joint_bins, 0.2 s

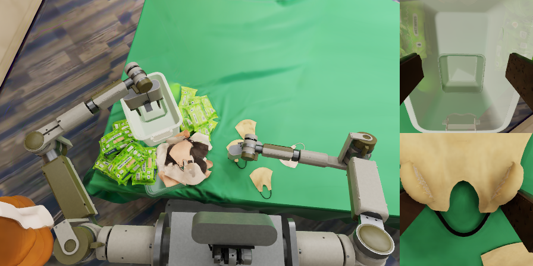R joints -32 72 -95 -120 -83 -113, 387 -128 15, -1 0 -100, 20 -98 0, 76. L joints -3 54 -88 -93 92 103, 536 307 253, -1 0 -100, -43 90 1, 84. Camera 43 57 1278, 35 2 -94, 3 -100 -1

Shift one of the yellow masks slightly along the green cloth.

131 129 127 131 126 131 220 128 128 128 128 128 128 255
